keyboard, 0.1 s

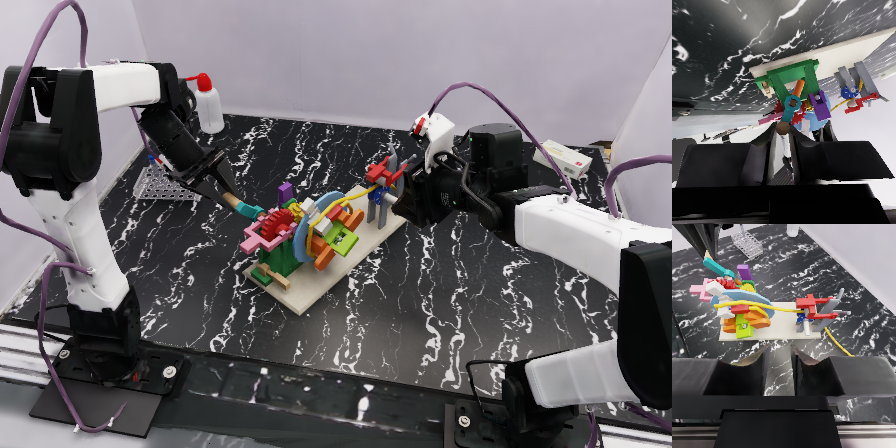R 112 540 626, -66 37 65, 69 -5 72, 33. L -182 577 664, 52 84 -14, 64 -29 71, 18. Camera 716, 0 69 72, 100 0 0

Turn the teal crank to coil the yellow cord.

L> d2 r1 w2 x18
